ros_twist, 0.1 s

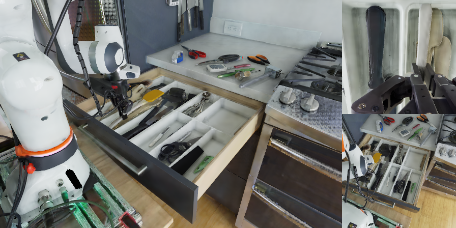R 288 135 -90, -1 -4 -100, -5 100 -4, 13. Camera -63 -514 412, 56 59 -57, 72 -70 -2

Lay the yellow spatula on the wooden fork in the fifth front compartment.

twist: {linear: {x: 0.000, y: 0.001, z: -0.024}, angular: {x: 0.00, y: 0.00, z: 0.00}}
gripper: {position: 0.000}
